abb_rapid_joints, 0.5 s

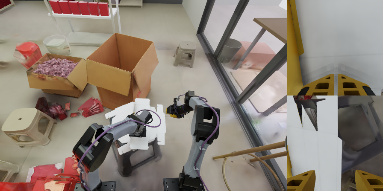R joints -13 124 87 -50 -40 -4, 422 -220 538, 19 61 -77, -7 -77 -63, 43. L joints -41 107 68 -40 -7 -33, 291 2 526, 22 -3 -97, -14 -99 0, 0. Camera -65 -1 1345, 63 -4 -77, -5 -100 2
T_ROB_R: MoveAbsJ [-13.3,123.6,86.6,-49.5,-39.8,-4.0], vmax, fine, tool0;
T_ROB_R: g_MoveTo 43.0;
T_ROB_L: MoveAbsJ [-41.4,107.3,67.7,-39.6,-7.2,-32.7], vmax, fine, tool0;
T_ROB_L: g_MoveTo 0.0;

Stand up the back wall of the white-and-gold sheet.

T_ROB_R: MoveAbsJ [-12.5,127.1,84.7,-47.8,-42.0,-3.8], vmax, fine, tool0;
T_ROB_R: g_MoveTo 43.6;
T_ROB_L: MoveAbsJ [-40.1,106.6,66.7,-37.3,-8.9,-32.6], vmax, fine, tool0;
